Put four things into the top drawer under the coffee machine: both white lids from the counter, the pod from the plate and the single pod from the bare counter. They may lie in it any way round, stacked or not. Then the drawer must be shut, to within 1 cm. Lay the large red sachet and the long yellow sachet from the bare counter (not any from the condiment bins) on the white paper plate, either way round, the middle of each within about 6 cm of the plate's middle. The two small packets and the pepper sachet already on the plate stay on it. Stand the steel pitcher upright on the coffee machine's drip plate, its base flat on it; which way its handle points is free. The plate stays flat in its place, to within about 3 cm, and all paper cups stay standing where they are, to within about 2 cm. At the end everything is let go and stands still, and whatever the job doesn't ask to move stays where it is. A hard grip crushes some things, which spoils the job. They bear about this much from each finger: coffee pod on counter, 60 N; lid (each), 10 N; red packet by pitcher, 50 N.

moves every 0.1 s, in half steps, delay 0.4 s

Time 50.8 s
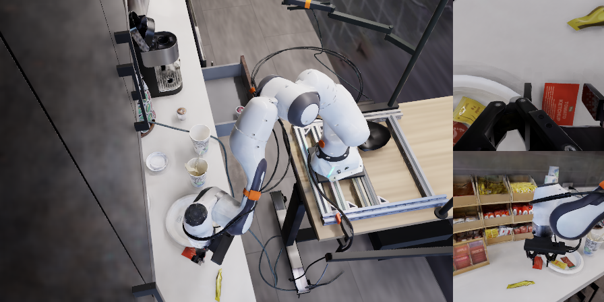C556 R482863379503600501458502409059e546736455

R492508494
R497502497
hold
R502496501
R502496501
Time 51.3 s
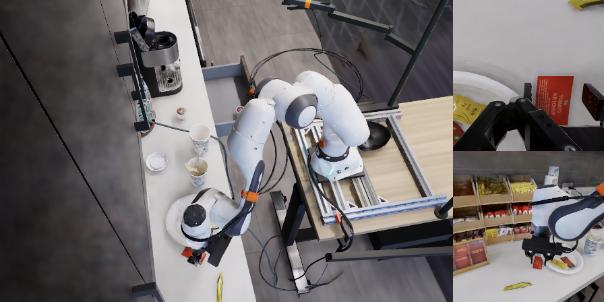C556 R478865378500600500455500411059e545738455

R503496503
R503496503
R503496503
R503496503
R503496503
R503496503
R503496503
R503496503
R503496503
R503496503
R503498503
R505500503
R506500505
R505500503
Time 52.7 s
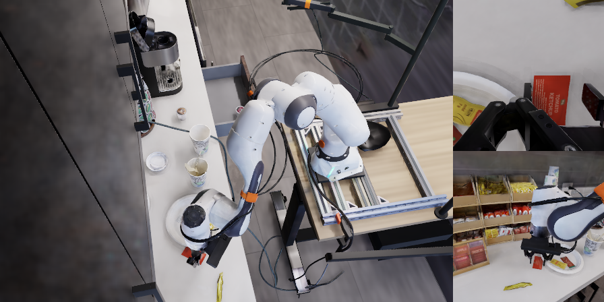C556 R478865378500600499455499411059e545738455

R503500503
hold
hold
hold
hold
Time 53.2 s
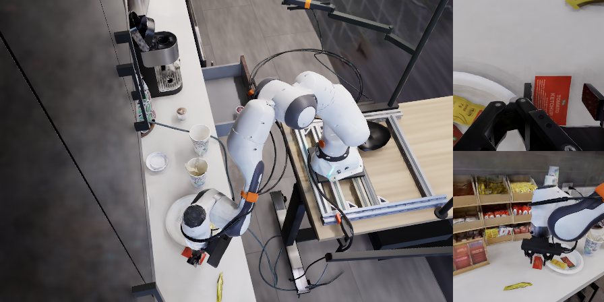C556 R478865378500600500455500411059e545738455

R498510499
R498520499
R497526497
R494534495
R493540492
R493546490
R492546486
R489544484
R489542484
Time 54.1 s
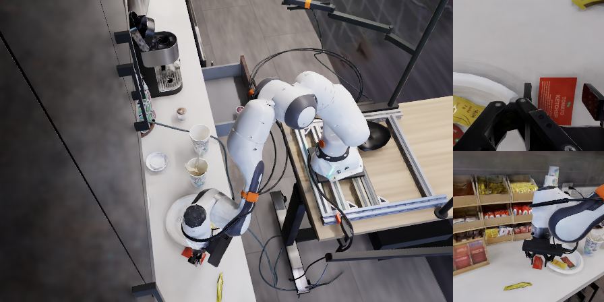C556 R479867380501600501455501411059e544739455

R487538483
R487534483
R487530483
R487530483
R487532483
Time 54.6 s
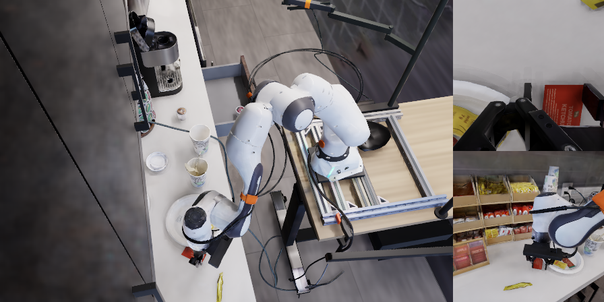C556 R480872380501600501455501411059e543740454

R487536483
R487538483
R487540483
R487540485
R487540485
R487540485
R487540485
R489540484
R489540484
R489540484
R489552484
R489554484
R489556484500500500460
R489556484500500500460
R490556488500500500460
R495558497501500498460
